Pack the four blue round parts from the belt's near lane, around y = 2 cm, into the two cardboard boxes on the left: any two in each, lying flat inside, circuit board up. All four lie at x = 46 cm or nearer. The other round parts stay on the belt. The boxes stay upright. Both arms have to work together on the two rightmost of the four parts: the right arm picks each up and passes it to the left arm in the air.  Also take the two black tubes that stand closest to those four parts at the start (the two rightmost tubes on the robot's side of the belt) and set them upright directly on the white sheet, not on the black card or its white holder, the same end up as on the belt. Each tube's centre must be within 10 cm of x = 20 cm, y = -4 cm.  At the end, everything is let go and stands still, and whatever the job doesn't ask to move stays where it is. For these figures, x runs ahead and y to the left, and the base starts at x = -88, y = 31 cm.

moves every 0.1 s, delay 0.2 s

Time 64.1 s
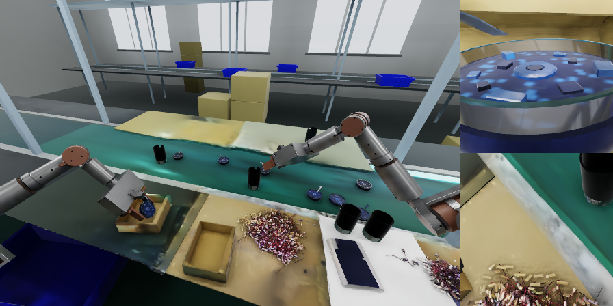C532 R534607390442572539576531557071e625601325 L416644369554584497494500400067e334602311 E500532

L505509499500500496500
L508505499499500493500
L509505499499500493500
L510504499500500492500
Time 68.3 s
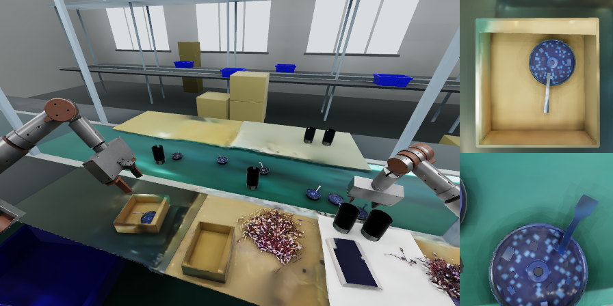C532 R630648384518591538591498460071e663605299 L411613374541591498495500400071e338582322 E500532

hold
R502505502
R503510505501500501500
R503510503
R503510502
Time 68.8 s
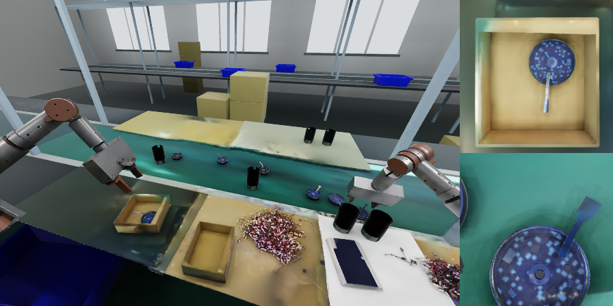C532 R630650385518591538592499460071e663606299 L411613374541591498495500400071e338582322 E500532

R503511503
R502509502501500501500
R501509499
R501512497
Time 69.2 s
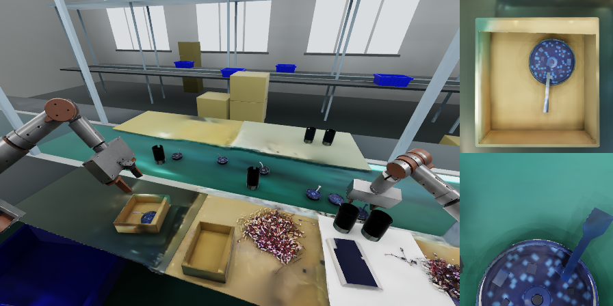C532 R632654387517590539592500460071e663607298 L411613374541591498495500400071e338582322 E500532

R498509494
R496506491499500499500
R495504489
R495502489499501499500
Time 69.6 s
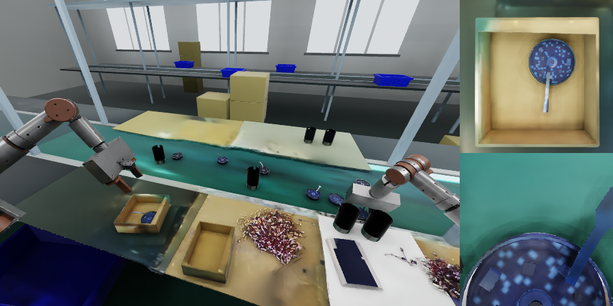C532 R631658385517590539592500460071e664609296 L411613374541591498495500400071e338582322 E500532

R497502492
R498501496
R500501498500500500495
R500500500500500500495
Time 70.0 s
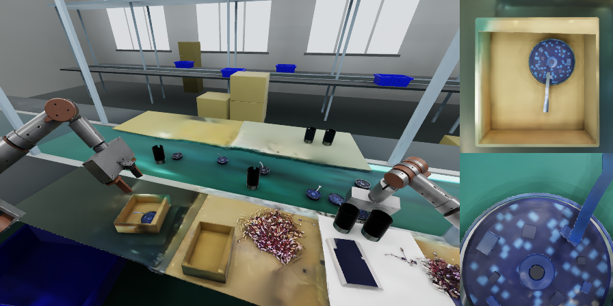C532 R630659381518591538591499459071e664609295 L411613374541591498495500400071e338582322 E500532

R500500500500500500493
R500500500500500500493
R500500500500500500493
R500499500500500500495
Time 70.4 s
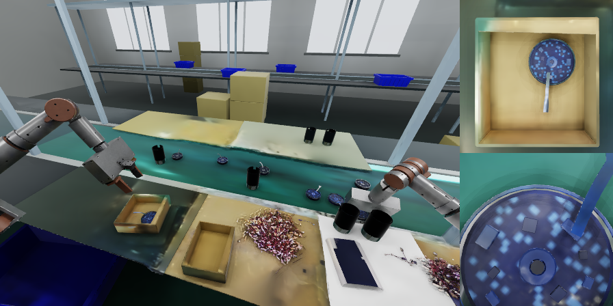C532 R630659381518591538591499459066e664609295 L411613374541591498495500400071e338582322 E500532

R500499500500500500495
R501488503500500500507
R502475506
R501469508
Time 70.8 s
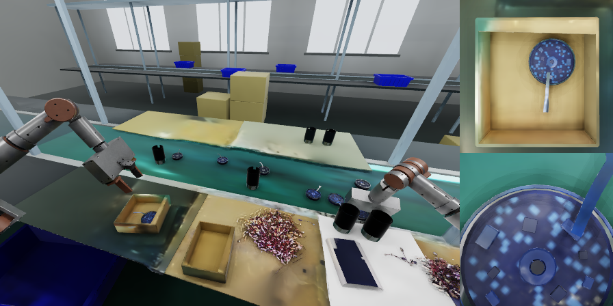C532 R630659381518591538591499459066e664609295 L411613374541591498495500400071e338582322 E500532

R501470508
R501483505
R500495502
hold
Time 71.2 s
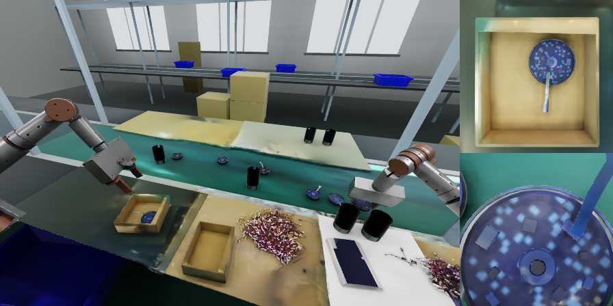C532 R630647384518591538591499459066e664605299 L411613374541591498495500400071e338582322 E500532

hold
R488500502500498502500e495502504
R457502509499491506500e481509513
R417500515500483510500e462516524
R380492516502476514500e445518532
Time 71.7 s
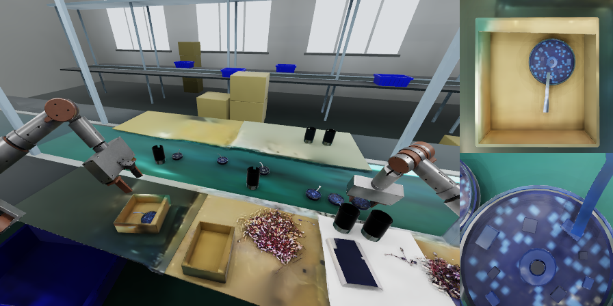C532 R626647385515591538593501462066e660606301 L411613374541591498495500400071e338582322 E500532

R357479512503470515500e431514537
R348465503504468515500e423506537
R351454491506469514500e422497532
R368451481507472511500e428492525
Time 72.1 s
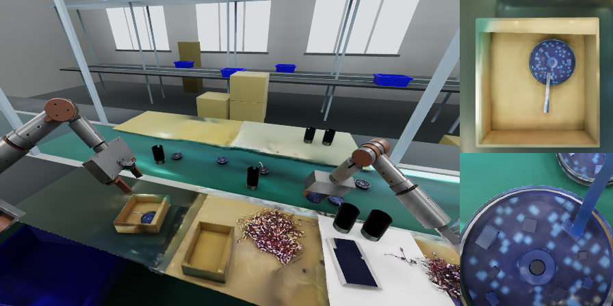C532 R573642390481590540598520501066e637612314 L411613374541591498495500400071e338582321 E500532

R398458478507477508500e443489517
R439472484505486504500e465491509
R479489494501495501500e486496504
R496498499
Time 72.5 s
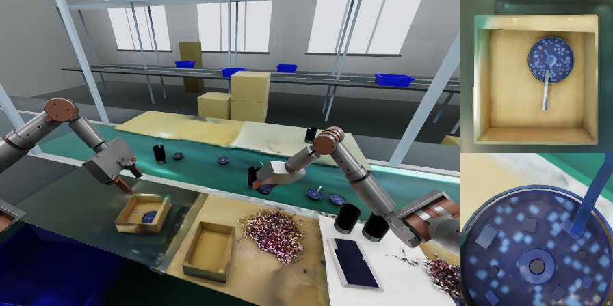C532 R523624383454581535586532539066e611610324 L410613374541591498495500400071e338582322 E500532

hold
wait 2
L508502503500500498500e504504502
L532510509501500493500e516517506
L563517513503499488500e532534509
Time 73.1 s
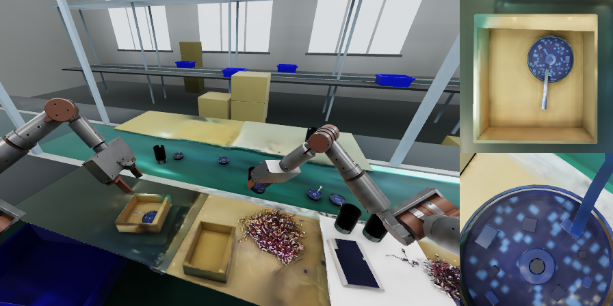C532 R520623382453581535585532542066e608609324 L411613374542591498495500400071e339584322 E500532

L589522513503499482500e547548508
L606521510503498477500e558557503
L613516505501495475500e566561494
L611509499499494473500e571560485
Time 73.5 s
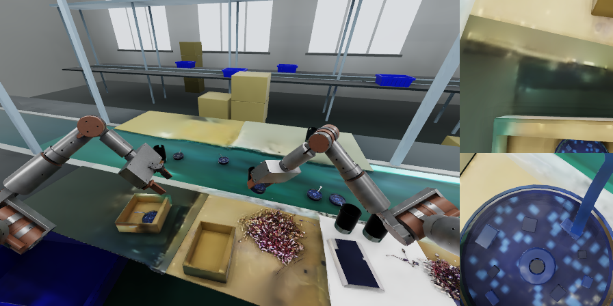C532 R520623382453581535585532542066e608609324 L442620380561579504497507400071e355598324 E500532

L603502495498493473500e570556476
L587497493497491475500e565547470
L569493493496491478500e556536469
L548493494496494484500e543524474
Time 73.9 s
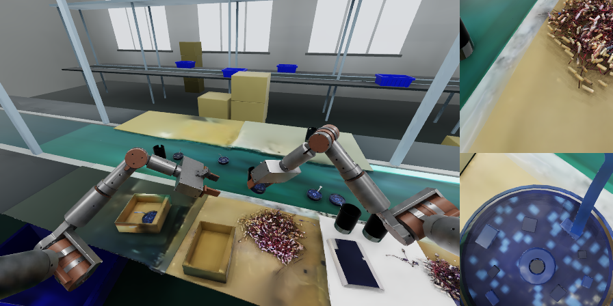C532 R520623382453581535585532542066e608609324 L488623381586549512511505401071e383622318 E500532

L527495496497496491500e526512484
L510498498499499496500e509504494
L502500499
hold
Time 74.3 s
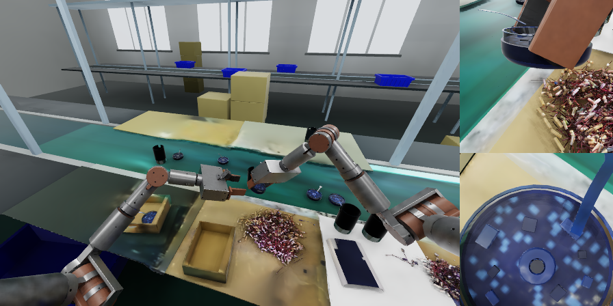C532 R520623382453581535585532542066e608609324 L506620379593531518520497402071e399632308 E500532

hold
hold
L506501500500503502500
L511503501501506503500
L510501501502505502500
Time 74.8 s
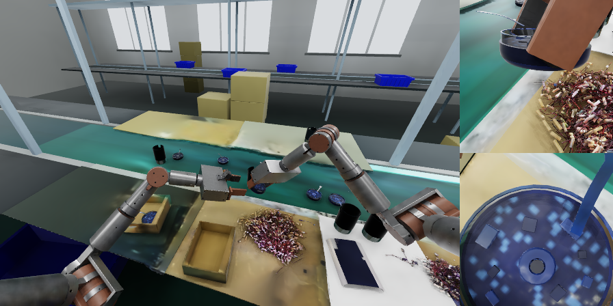C532 R520623382453581535585532542066e608609324 L507621379594531517519497402071e399632309 E500532

L510502501501506503500
L512503501501507504500e502479518
L510501501501505502500e500483515
L510501501501503501500
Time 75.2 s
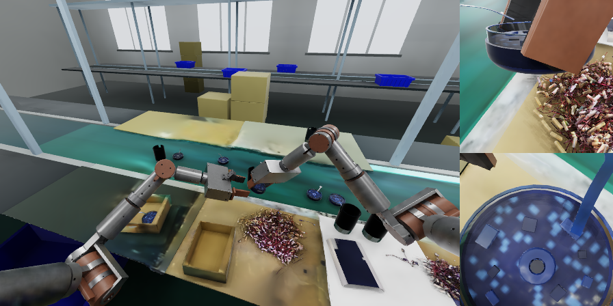C532 R520623382453581535585532542066e608609324 L511622379593535509510500400071e401626314 E500532

L512503502501502501500
L511503501
L510503501
L510503501
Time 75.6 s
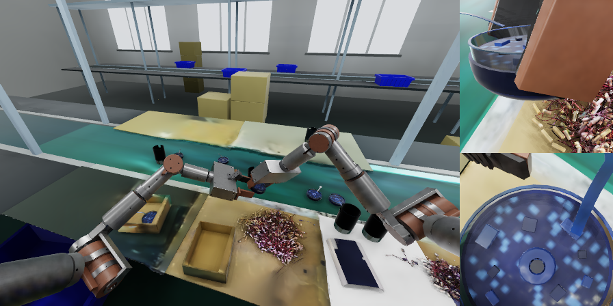C532 R520623382453581535585532542066e608609324 L516624380593537505505501400071e403621318 E500532

L510503501e500493506
L508502501e498492506
L506503501
L504501500500500500495
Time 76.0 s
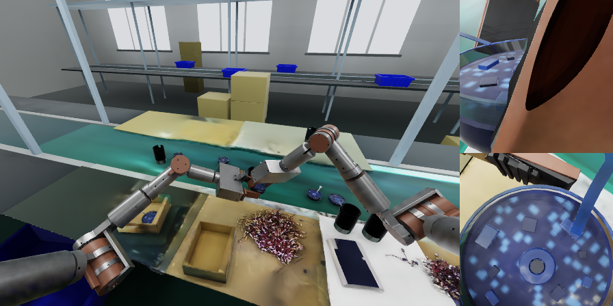C532 R520623382453581534585532542066e608609324 L521625380593536505505501400071e405619319 E500532

L501500500500500500495
L500500500500500500495
L500499500500500500495
L499500500500500500495
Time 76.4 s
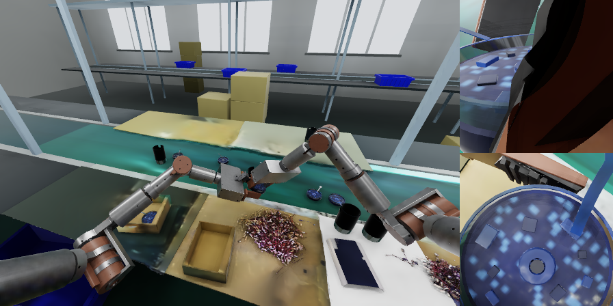C532 R520623382453581534585532542066e608609324 L521626380593537505505501400067e405618319 E500532

L500500500500500500507
R500499500500500500514
R500499500500500500506
hold
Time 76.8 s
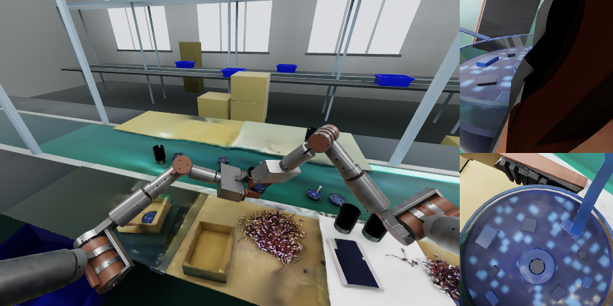C532 R520623382453581534585532542068e608609324 L521626380593537505505501400067e405618319 E500532

hold
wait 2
R504495498499501499500
R507491496498501497500
R503493498
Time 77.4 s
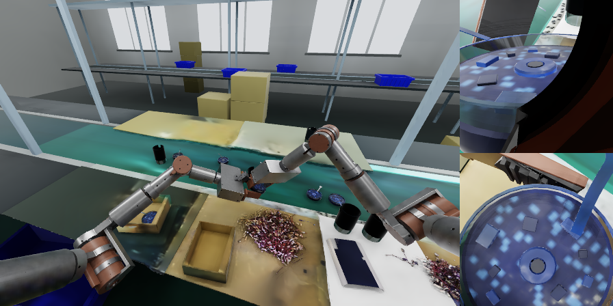C532 R520623382453582534585532541071e608609325 L521626380593537505505501400067e405618319 E500532

R503492498499501499500 Le494496504
R507490496499501498500 Le492495505
R508489496
R508489497500500499500
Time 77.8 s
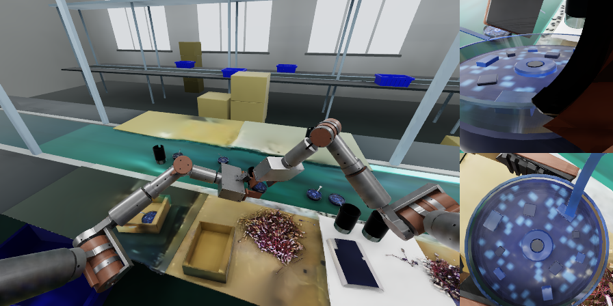C532 R523620380456584533587530539071e608606326 L522625380593536505505501400067e405618320 E500532

R509490497
R509490497
R508491497
R506490498
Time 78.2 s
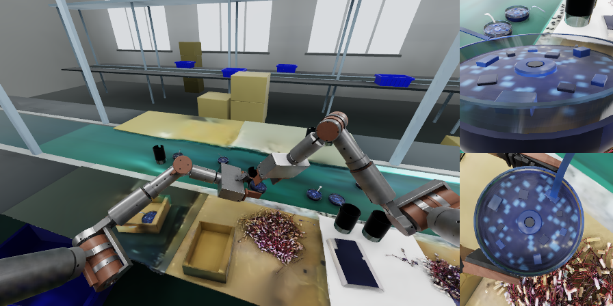C532 R526615378458585532587529539071e609603327 L522626380593537505505501400067e404617320 E500532

R506489499 Le494496504
R507488499 Le494495504
R507488499
R506489499
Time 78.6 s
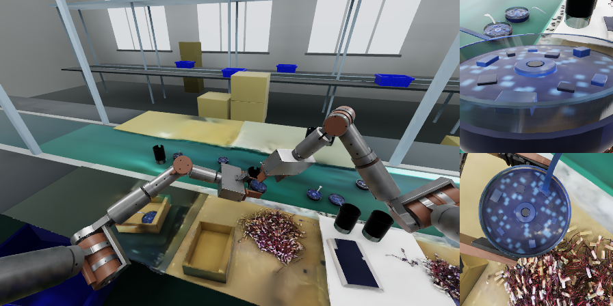C532 R529611377458585532587529539071e611601328 L522625380593536505505501400067e403616321 E500532

R505490499
R504491499
R509479501 L492490499
R515467503 L485480499
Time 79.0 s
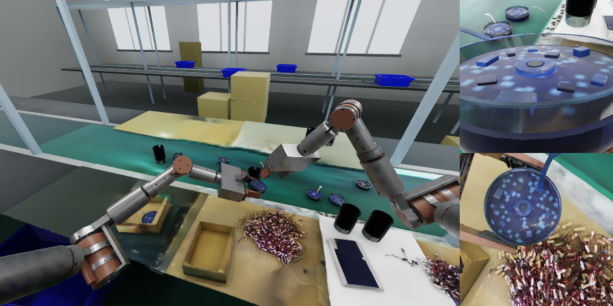C532 R532607377458585532587529539071e612598329 L522626380593537505505501400067e402616321 E500532

R509477503 L490487500
R502494502 L498497501
hold
hold
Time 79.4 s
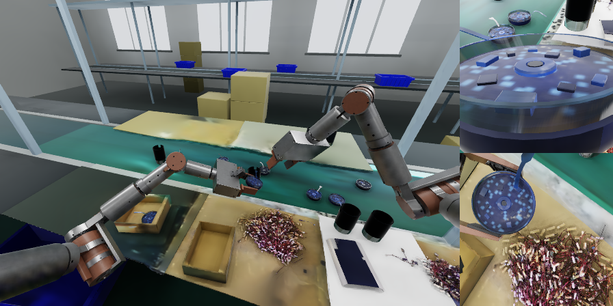C532 R536597378457584533587529539071e613593331 L518621381593537505505501400067e399615323 E500532

hold
L491503502500500502500e494499502
L468510508500501506500e479497504
L438518515501501510500e460494506
L410521518502501514500e443491505
L389521516501501517500e432486503
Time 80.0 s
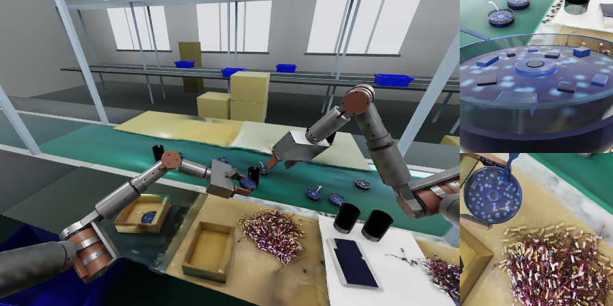C532 R536597378457584533587529539071e613593331 L508625382590543504504501400067e392614323 E500532

L376515510500502519500e426479498
L369508503500502520500e425473493
L373499494500502519500e428470487
L383492486500503518500e436469484
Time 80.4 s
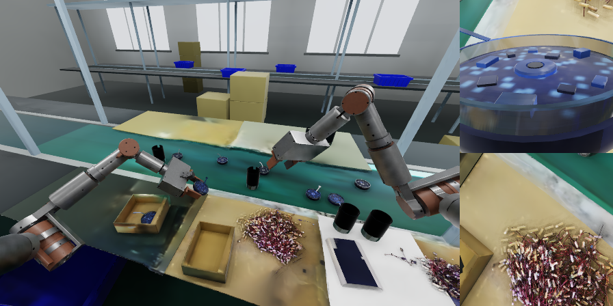C532 R536597378457584533587529539071e613593331 L459633386575566501499502400067e364607324 E500532

L401488483499502515500e447470483
L427488485499501511500e461476485
L457492490499501507500e479485491
L484496497e492494496
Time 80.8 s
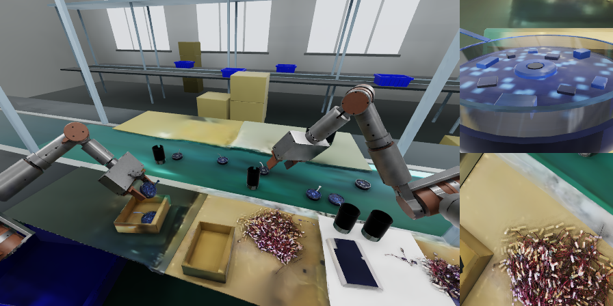C532 R535597378457584533587529539071e613593331 L412629380557582497495500400067e339596318 E500532

L498499500
hold
hold
hold
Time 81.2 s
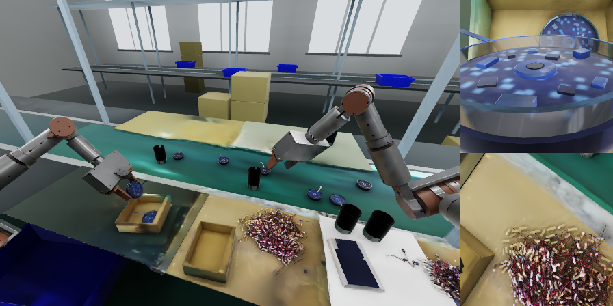C532 R536597378457584533587529539071e613593331 L404627378553584496494499400067e334592316 E500532

L500505500500500500509
L500511500
L500513500
L500513500
L500513500
L500513499
